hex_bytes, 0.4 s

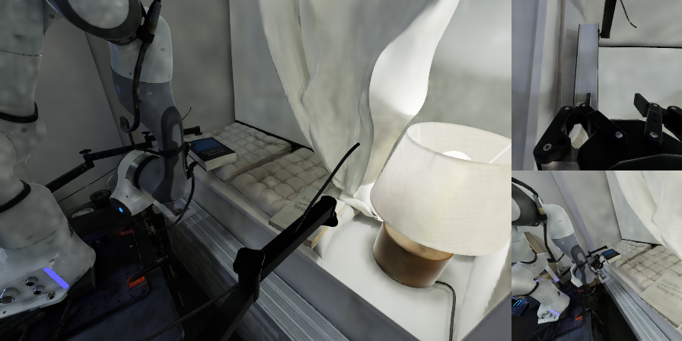R -238 405 785, 36 0 93, 0 -100 0, 74. Camera 537, 0 52 85, 100 0 0

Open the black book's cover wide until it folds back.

79A80E85F7F67A77FE281
